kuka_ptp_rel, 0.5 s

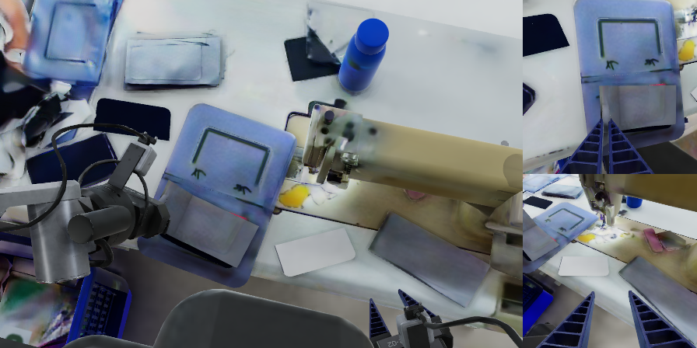R joints 44 -55 19 -136 0 11 -67, 208 -199 111, 71 42 -56, 50 -87 0, 45. L joints -23 72 -53 -133 33 55 27, 281 191 77, 37 -24 -90, -21 -96 17, 9. Camera 139 -15 1134, 21 5 -98, 21 -98 0

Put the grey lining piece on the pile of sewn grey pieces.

R: GRIP(44.5)
L: PTP_REL {A1 -15.29, A2 -6.40, A3 7.70, A4 -3.76, A5 15.44, A6 18.07, A7 -1.29}
L: GRIP(0.0)
